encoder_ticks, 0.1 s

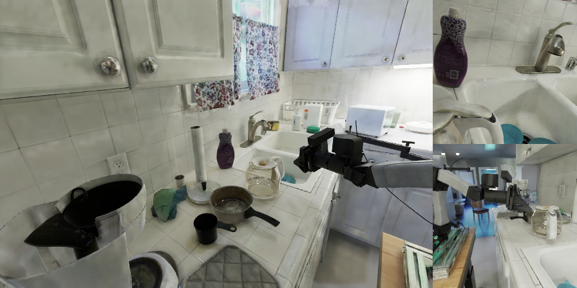R joints -6 98 70 23 -3 -13, 538 -52 152, 99 -4 -9, -2 -98 21, 41. Camera 75 515 495, 85 -38 -35, -43 -90 -6
1985,3163,2843,2308,2012,1904,41

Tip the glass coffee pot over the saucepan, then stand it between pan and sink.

1982,3162,2842,2267,2009,1906,42
